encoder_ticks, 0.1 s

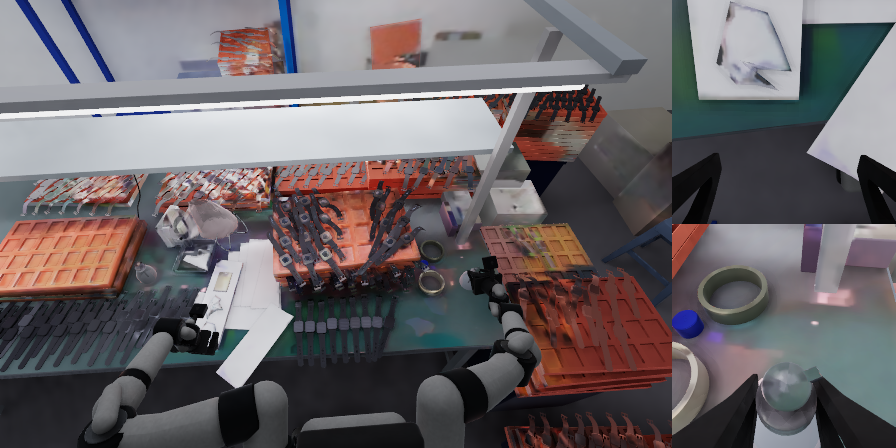R joints -42 53 -60 -42 76 -12 -29, 555 -503 101, 86 14 -50, 16 -99 -1, 35. L joints -33 92 -45 -107 77 50 -5, 338 448 118, 19 -2 -98, -13 -99 -1, 88. Camera -47 31 1179, 63 -3 -78, -6 -100 -1
1571,2652,1371,1575,2918,1907,1716,35,1674,3094,1540,830,2928,2620,1987,88

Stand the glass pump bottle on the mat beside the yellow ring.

1577,2632,1397,1611,2900,1894,1695,28,1674,3094,1540,830,2928,2620,1987,90
